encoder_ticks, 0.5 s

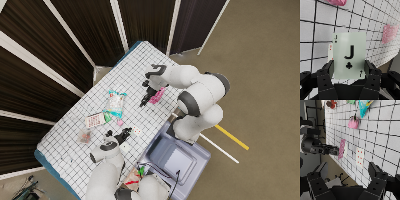R joints -15 1 -11 -153 59 106 -110, 351 -214 152, 7 88 -47, -3 -47 -88, 71. L joints 34 11 -51 -151 -66 137 -3, 335 8 86, -19 -70 -69, 8 -71 70, 52. Camera 161 -18 1190, 15 -24 -96, -85 -53 0
1874,2056,1926,310,2717,3253,800,71,2432,2168,1466,326,1294,3612,2008,52

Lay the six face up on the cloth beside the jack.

1861,2007,1914,306,2642,3296,847,71,2335,2110,1454,280,1485,3774,1774,42
